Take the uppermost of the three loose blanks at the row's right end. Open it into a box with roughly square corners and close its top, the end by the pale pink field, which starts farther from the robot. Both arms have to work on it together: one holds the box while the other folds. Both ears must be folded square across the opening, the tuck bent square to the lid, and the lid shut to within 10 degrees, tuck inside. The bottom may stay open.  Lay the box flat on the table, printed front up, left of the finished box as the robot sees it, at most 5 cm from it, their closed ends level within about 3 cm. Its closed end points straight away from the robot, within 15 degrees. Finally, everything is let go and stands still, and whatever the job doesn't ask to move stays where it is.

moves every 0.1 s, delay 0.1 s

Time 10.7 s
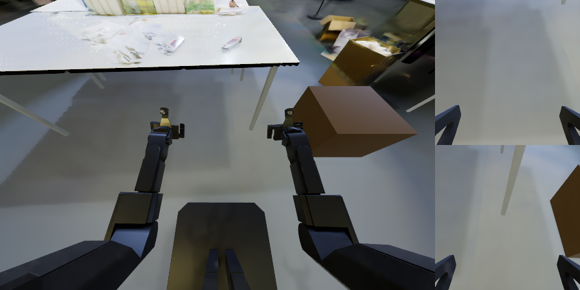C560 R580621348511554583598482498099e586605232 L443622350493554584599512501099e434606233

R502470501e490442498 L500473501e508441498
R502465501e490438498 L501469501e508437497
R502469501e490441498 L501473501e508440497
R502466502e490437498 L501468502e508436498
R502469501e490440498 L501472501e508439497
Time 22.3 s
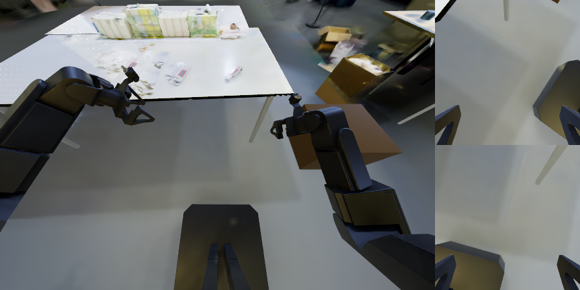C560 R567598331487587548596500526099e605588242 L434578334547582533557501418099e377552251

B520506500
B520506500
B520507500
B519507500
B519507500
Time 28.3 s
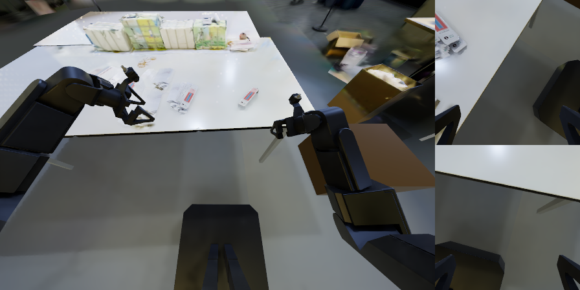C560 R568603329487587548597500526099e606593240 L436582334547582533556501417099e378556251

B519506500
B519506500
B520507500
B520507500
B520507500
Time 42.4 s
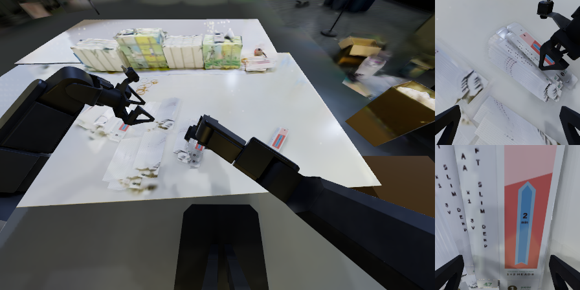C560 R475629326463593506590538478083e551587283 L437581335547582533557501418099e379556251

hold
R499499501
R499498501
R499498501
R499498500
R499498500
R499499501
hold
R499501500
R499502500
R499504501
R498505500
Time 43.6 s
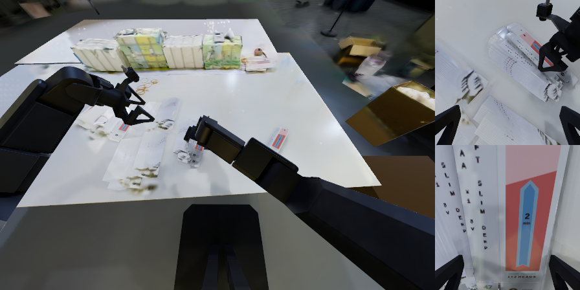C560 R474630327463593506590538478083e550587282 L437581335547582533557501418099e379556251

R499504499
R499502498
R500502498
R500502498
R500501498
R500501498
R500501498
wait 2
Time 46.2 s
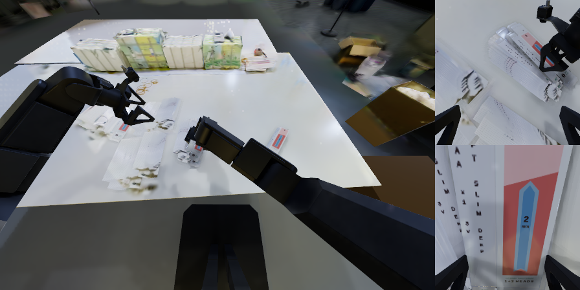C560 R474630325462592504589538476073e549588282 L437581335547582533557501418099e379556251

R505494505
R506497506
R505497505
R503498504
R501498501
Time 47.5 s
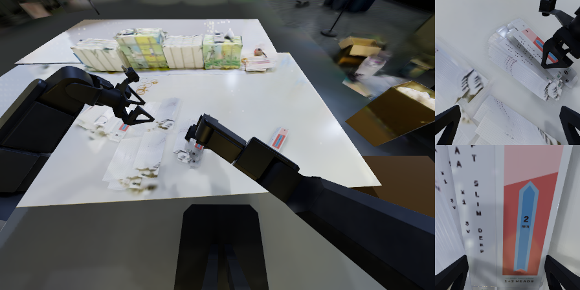C560 R475627326462592506589539478073e552587283 L437581335546582533557501418099e379555252

R511474497511490505500 L514494498500504502500e498487509
R512476497514489506500 L521491498500506502494e498484514
R512481497514488507500 L524490495499507504494
R512487496513488507500 L524486496499507504492
R513493494512489507500 L531486495499508504495
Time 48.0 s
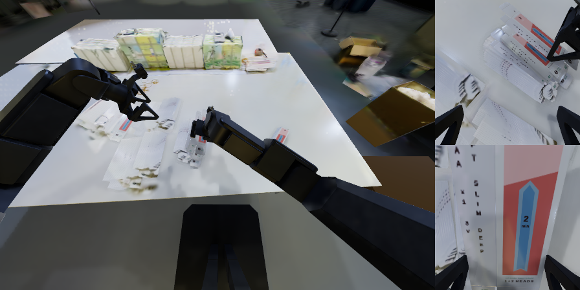C560 R480616328453586517588548502073e563587282 L442579335545585529553501415093e379552257

R513495494512489507500 L536485496500509503493e506484525
R513493496512489507500 L539486495500510503500e505480526
R515493497512490507500 L532486494500509506493
R515493497512490507500 L532486494499508504495
R515494496512490507500 L537487494499509503493e512486528
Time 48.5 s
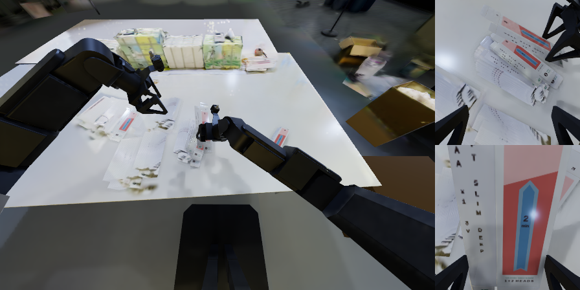C560 R486612327438573526577553536073e580589276 L455572334539589522544503410081e383546268

R515494497512490506500 L537487495499510503500e512480529
R516495498511490506500 L530486495499509505493
R515495499511490506500 L533487495499508504495
R516499499512490506500 L536488493499509503493e518482528
R517502499511490506500 L535486493499510503500e517474528
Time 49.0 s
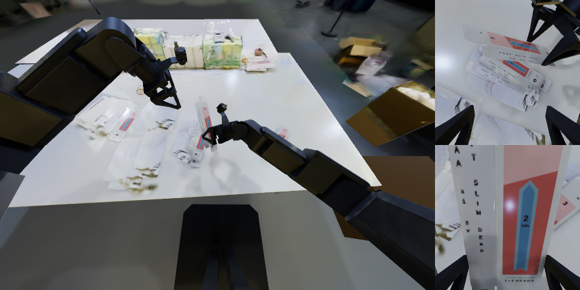C560 R491607326423558528559548565073e594586272 L469567333535592515533503406070e390540281

R519507500510491505500 L529485495500509506493
R520508502511492505500 L532487495499508505495
R518507502511491504500 L534490494498509504493e524477526
R518507502511491504500 L532488496499508504500e523470525
R518506503512491504500 L526488499500507506493
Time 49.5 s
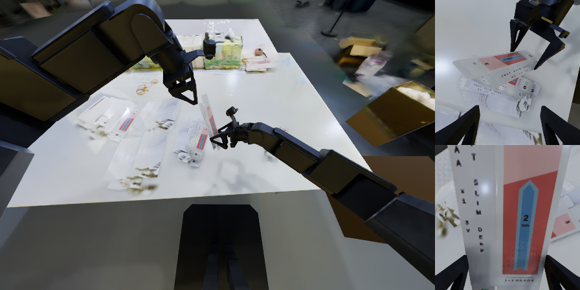C560 R498606325412541523539537585073e603582269 L484561330530595509519503402059e399530293

R518504505512491504500 L529491498498507505500
R518504505512491505500 L529498498497507505495e528475521
R517505505511492504500 L525499500499507505500e526473518
R513506504505496501500 L514500502499504504500
R511504504505495502500 L513503500499503503500
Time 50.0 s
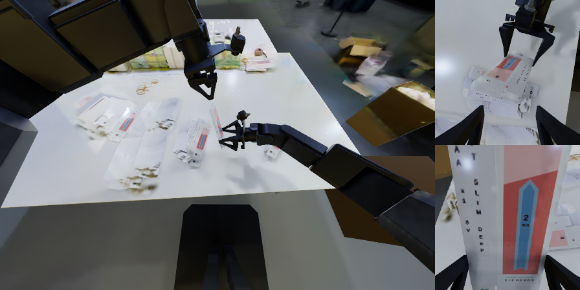C560 R505606325405528515520519596073e608577271 L496557329523597504508502400051e410518302

R509501501508493504500 L513504500499503503500e515480508
R511503505507495502500e499499502 L514503499499504503500e516474508
R507502504503498501500e499501499 L506500502500502504500
R505499506503499503500 L505502501499501501500
R505499501505496504500 L506506500499502501500e510482503
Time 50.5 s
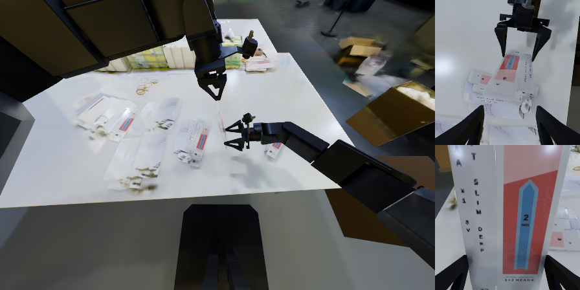C560 R509607324403523507509508599073e608576272 L501558329519598502504502400051e416511305

R507501503506496503500 L508507499499503502500e513476504
R506497505505497503500 L504504501500502504500
R505497505504498503500 L506502500499501502500
R504498504504498502500 L506505499e512482502
R502498504 L505504499e510482502
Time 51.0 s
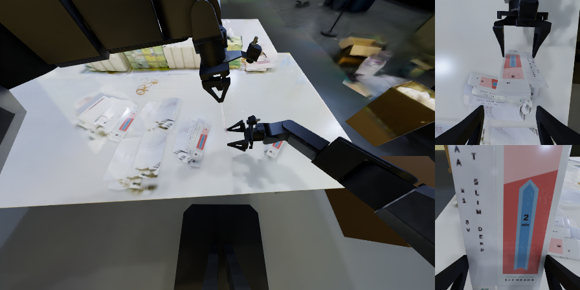C560 R511608324402518501501499600073e608575273 L504561329518598500501500400051e420505306

R501497504 L499500502501501503500
R500497502
R499498502
R499498502
R499498502
R500498502
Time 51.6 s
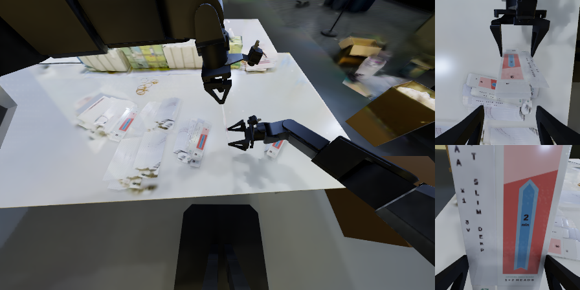C560 R512607324402518501501498600073e608574274 L504561329517599500500500400051e422502306

hold
hold
hold
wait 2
L500500500502515500500
L500500500505530500500
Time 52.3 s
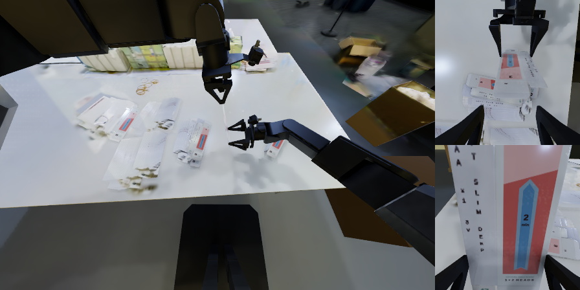C560 R512607325402518502501498600073e608574274 L504561328517599499495500400051e422501307

L501500505507532500500
L501499505506532499500e513491503
L502498505506532499500e513495504
L498497506508532501500
L501497505507532499500
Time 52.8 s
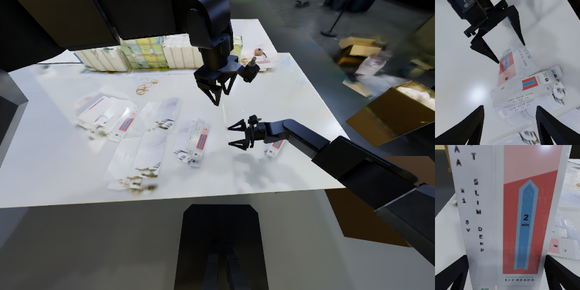C560 R512607325402518502501498600073e608574274 L504562328515599500436510423051e427501309

L504498502505532498500
L505503500504533498500
L507501499503533497500
L501491495505538500500e503448491
L500487493509546500500e505431485
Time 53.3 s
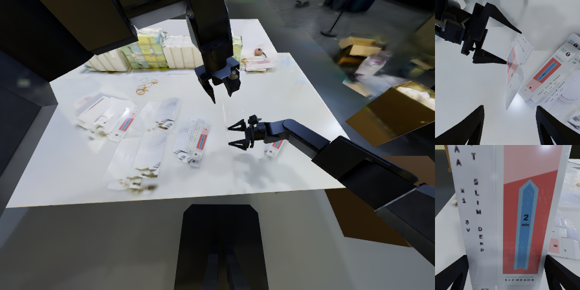C560 R512607325402518502501498600073e608574274 L505564331519598500409518463051e431504310

L494495488507538503500e503447487
L486506482502523506500e499474492
L490513488500506503500
L493515494498500500500
L495511495
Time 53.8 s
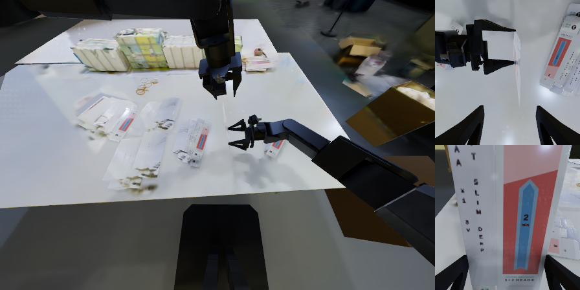C560 R512607325402518502501498600073e608574274 L507561329519598502402519501051e433489307

L496509496499500500492
L496509497500500500492
L497509496
L497510496e499501500
L498509497e500500500
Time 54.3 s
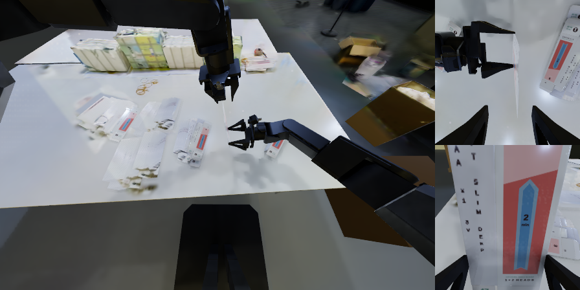C560 R512607325402518502501498600073e608574274 L507565329520598501402520501043e433492308

L495508498
L497504498
L497502499
L497502498
L497502498
L497502498
L498502498
L498502498
L498502499
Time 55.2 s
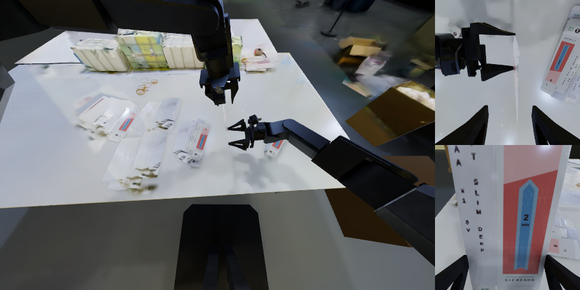C560 R512607325402518502501498600073e608574274 L507567328520598501402520501043e433492308

L498501499
hold
hold
hold
L500500500500500500460
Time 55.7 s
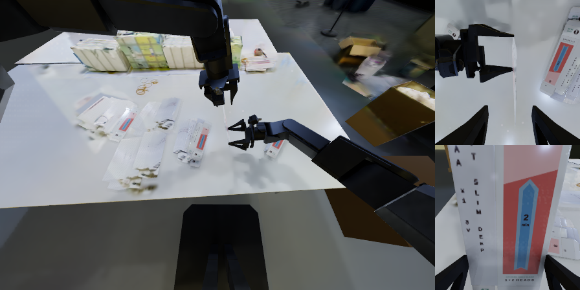C560 R512607325402518502501498600073e608574274 L506568328520598500402520501043e433492308

L500500500500500500460
L500500500500500500471
L500499500500500500492
hold
hold
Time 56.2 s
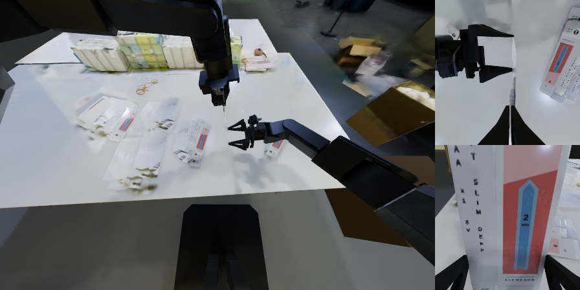C560 R512607325402518502501498600073e608574273 L506568328520598500402520501001e433492308

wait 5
R499501500501502500500
R499502500501505500500
R497501500502510501500
R496501498502512501500
R495500497502512501500
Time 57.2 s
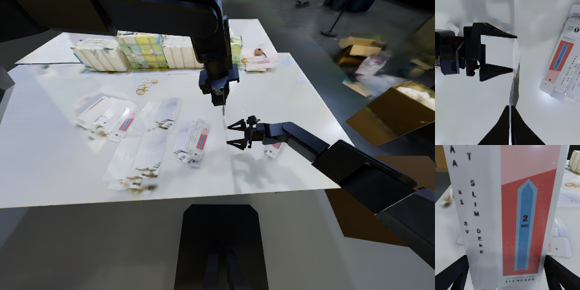C560 R511608327402517512511495599073e608577270 L506568329520598501402520501001e433492308

R496499498502513500500
R497499498502513501490
R496499496502512501492
R495499497502511500490
R495500497502510501493
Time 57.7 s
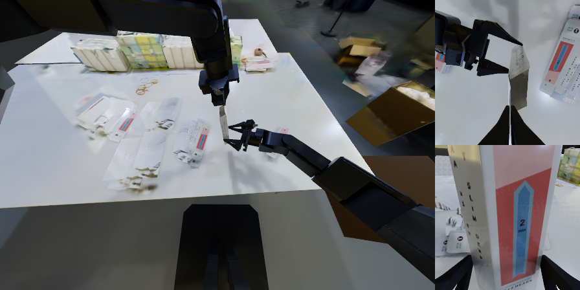C560 R510608329408516537536491593064e609583260 L506568328520598501402520501001e433492308

R495500496502509501493
R493498497502508501500
R493495496501504501500
R495495497
R497496498
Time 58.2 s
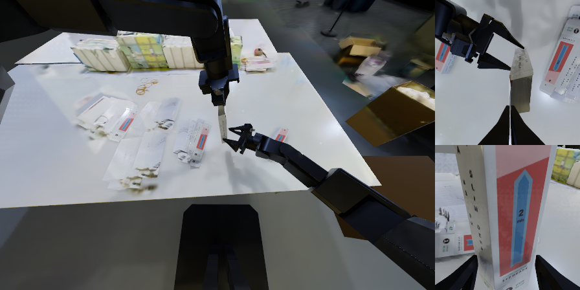C560 R510609329414516549548489587056e607588254 L506568328520598501402520501001e433492308

R497497498
R497498498
R497498497
R497498498
R498499498
hold
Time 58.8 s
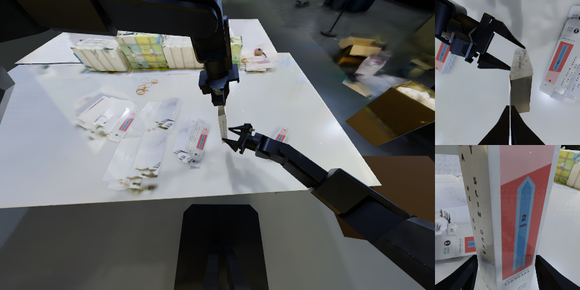C560 R510609329414516549548489587056e607588254 L506568328520598501402520501001e433492308

hold
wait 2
R500499500500500500524
R500499500500500500524
R500499500500500500515
hold
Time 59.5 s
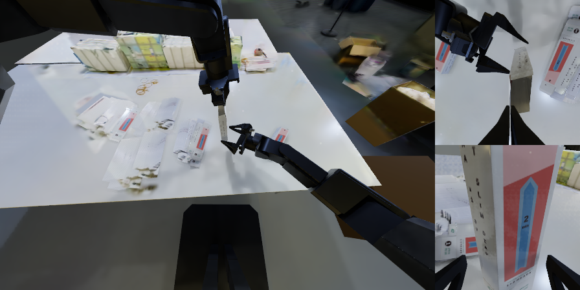C560 R509608328414516549548489587078e607588254 L506568328520598501402520501001e433492308

hold
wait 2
R500499500500498501500
R500499501501497502500
R500499503501496502500
R500501503500494502500
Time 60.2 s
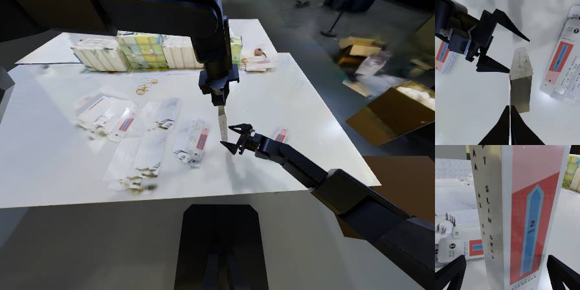C560 R509608327412513546545490589079e607588255 L506568328520598501402520501001e433492308

R501498507500491504500
R500499508500490505500
R501502508500488505500
R499502507500486506500
R498502509500486506500
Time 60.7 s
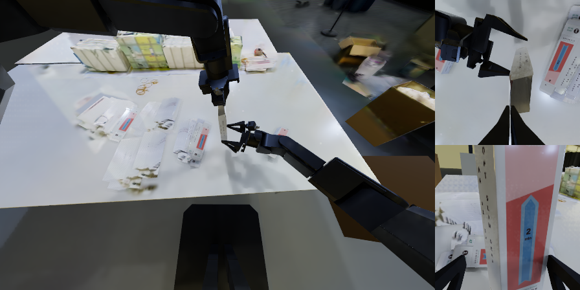C560 R508605327405503531531493595079e607585261 L506568328520598501402520501001e433492308

R498502510500487506500
R499503509500488505500
R499503508500489504500
R499502507500491503500
R499502507499493502500
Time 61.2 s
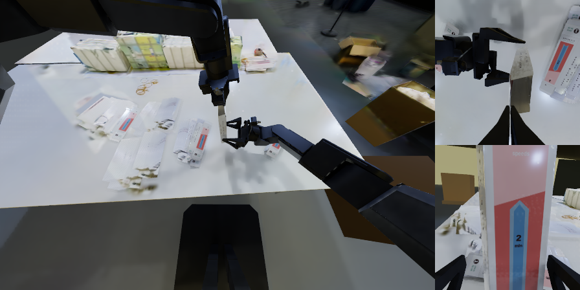C560 R506604329401489506506494600079e601579275 L506568328520598501402520501001e433492308

R500502505499495501500
R501502504500497500500
R501501503
R501501502
hold
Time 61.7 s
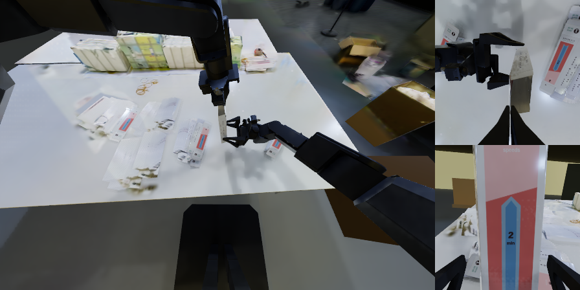C560 R506605330401486500501494600079e598577280 L506568328520598501402520501001e433492308

hold
R500499502
hold
hold
hold
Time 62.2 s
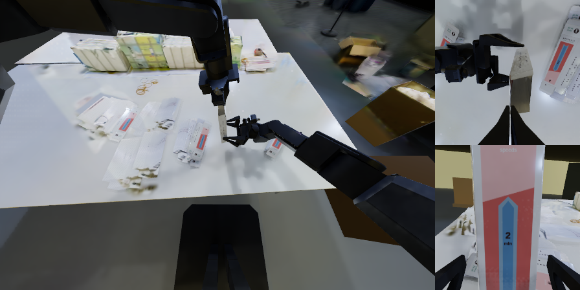C560 R506605331401486499500494600079e597576281 L506568328520598501402520501001e433492308

hold
R500499500500500500484
R500499501500500500484
R500499501500500500462
R500499501500500500473
R500499500500500500484
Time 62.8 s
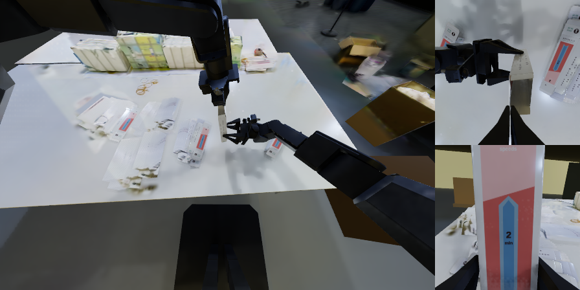C560 R506605331401487499500494600051e597576281 L506568328520598501402520501001e433492308

R500499500500500500488
R500499500500500500488
R500499500500500500488
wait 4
L502499501500500492499
L504499501500500484499
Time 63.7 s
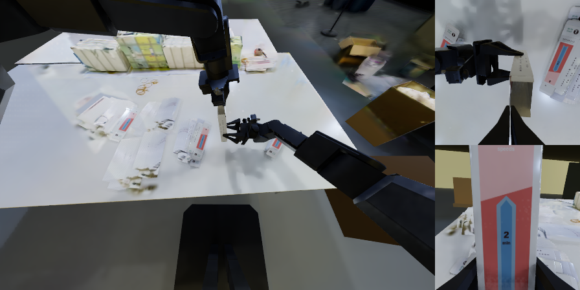C560 R506605331401487499500494600047e597576281 L507568328521598500402521501001e431493308

L500501500499499480499
L499502500498499480499
L500502500499499481499
L500502500499499481499
L500502500499499481499
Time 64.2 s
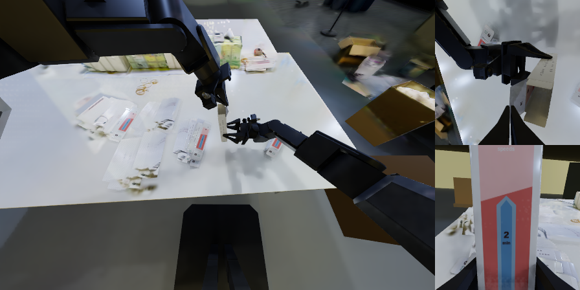C560 R506604331401487499499494600047e597576281 L509568328552585499415552502001e417504305

L500502500499498481499
L501503501500498481499
L501503500500499480499
L501503500499499480499
L500503501499499481499
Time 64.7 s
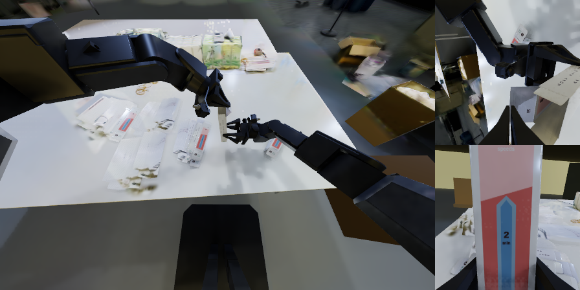C560 R506604331401486499499494600047e597576281 L511569328578562499438578501001e406518299

L500502502499499489499
L499501502499499497499
L499499502
L499499502
hold
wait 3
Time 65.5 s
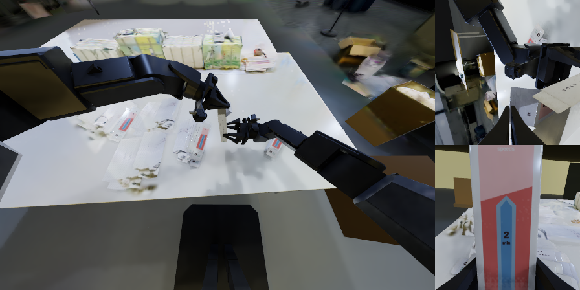C560 R506604331401486499499494600047e597576281 L511569328586551499449586501001e402525296

L500500501500499500524
L500500501500499500524
L500500500500500499518
hold
hold
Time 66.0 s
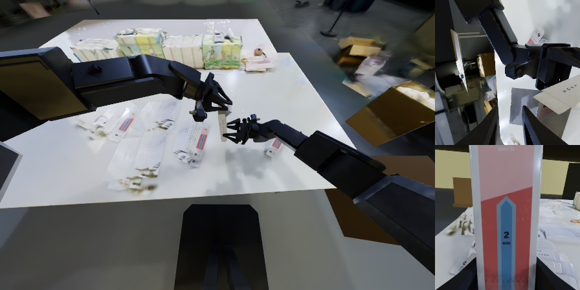C560 R506604331401486499500494600047e597576281 L511569328586551499449586500024e402526296

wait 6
L499498500
L497497500
L494494500
L491490500
L488488500499498501500
L488486500498496502500
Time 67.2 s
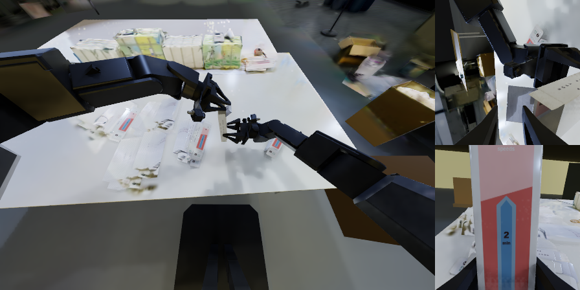C560 R506604331401486499500494600047e597576281 L509569328586551499449586499024e401525295

L492483498496494504500
R501499500500501499490 L494482496494493505500
R502499500500504498490 L496483495493492506505
R504497500501506498490 L495485496493490507505
R505498496501506498490 L496486497493491507507
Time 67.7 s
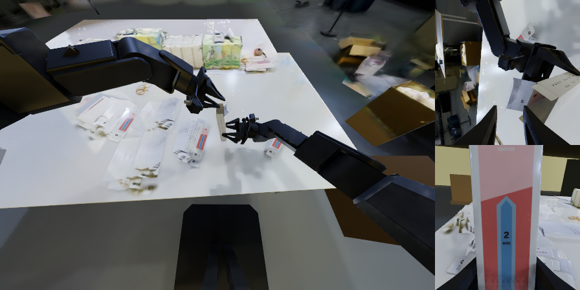C560 R505605331401489502502494600047e598577280 L504566329580560505442579478027e399520294

R509499497500507496490 L498487496492491507500
R508498498500508496490 L500490498492491507507
R507496498501508497490 L502493501493491507505
R506496496501507497490 L505496501492491507508
R506496496501507497490 L504497503492490508505
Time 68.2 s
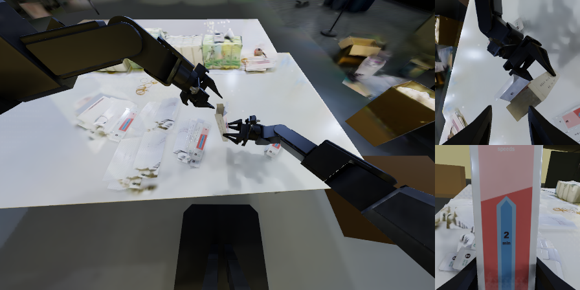C560 R508605331401496515515493599047e603580273 L501565327569572508439564454037e400515295

R507496497501507497490 L502498505492489508508
R507496497501507496490 L502499505492489508505
R507496497501507496490 L500504504491489509508
R507496497501507497490 L500504503491490509506e514489509
R506497497500507497490 L500503503491490509508e515488508
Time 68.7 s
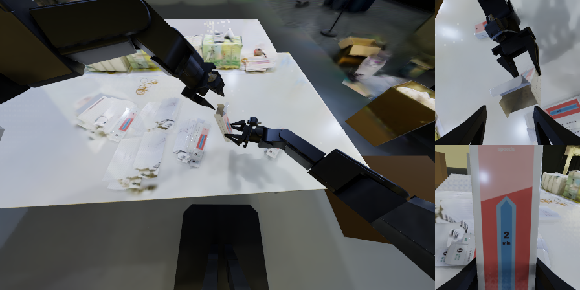C560 R510605331404502526526490596047e607581266 L502566328558581508443548433046e406512299

R506497497500507497490 L500502503491489509505
R507496497501507497490 L500502504492489509508
R507496497501506496490 L500502504492489509506
R505497496500504497490 L500503503492490509507
R504496498500503499490 L499503503493491508505
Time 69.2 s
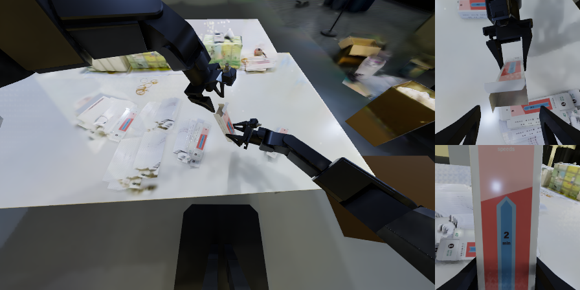C560 R512604331408509538537487592047e609583260 L501568329543590502454524415059e413506303

R503498499 L500501503495494506500
R503499499 L499500502497496504500
R503500499 L501499501498498502500
R503500499 L501498500
R503500499 L501497500
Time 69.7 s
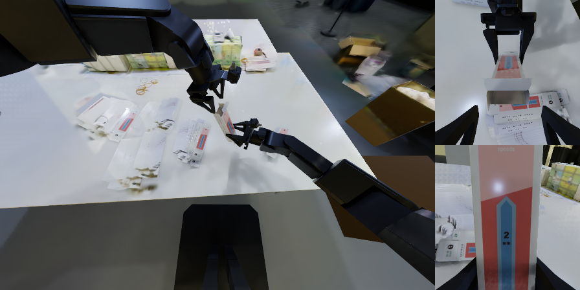C560 R512604330409509540539487591047e609583259 L501570329537593499460515409063e416503304

R502499500 L501497500
L501497500
L501497500
hold
hold
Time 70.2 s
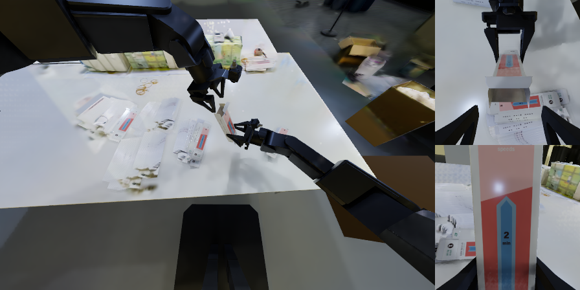C560 R513604330409509540539487591047e610583258 L501569330537593499460514409063e417502304

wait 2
L500504501500500501500
L500508502
L500511503499500502500
L499509502
L501509501
L501510499
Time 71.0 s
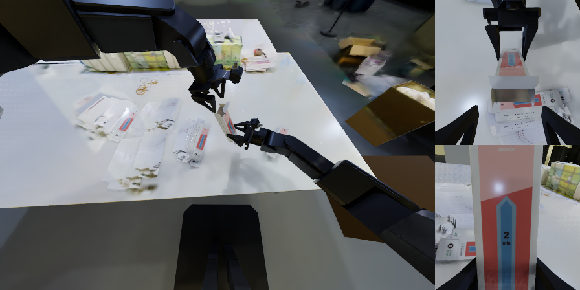C560 R513604330409509540539487591047e610583258 L502570331535594499460514409063e419502305

L501513499
L502514498
L501510498
L501507498
L500505499
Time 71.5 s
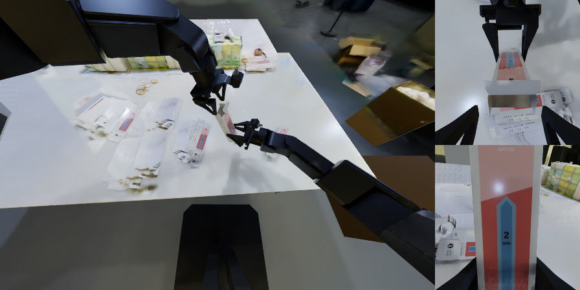C560 R513604330409509540539487591047e610583258 L502573331534594499460514409063e420503306

L500505498
L499505498
L499505498
L499504498
hold
hold
